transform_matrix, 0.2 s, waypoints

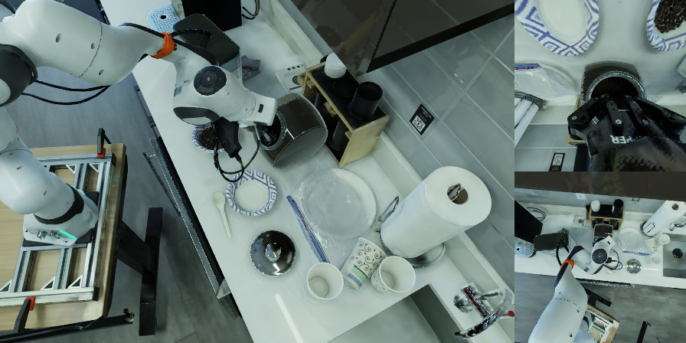R 621 161 128, 42 17 -89, -38 92 0, 18. Camera 544 -410 988, 3 46 -89, 100 -6 0
matrix: -0.824 -0.382 0.419 0.621 -0.343 0.924 0.169 0.161 -0.452 -0.005 -0.892 0.128; gripper: 0.018

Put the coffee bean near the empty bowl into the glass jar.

matrix: -0.824 -0.382 0.418 0.610 -0.342 0.924 0.170 0.158 -0.451 -0.003 -0.892 0.145
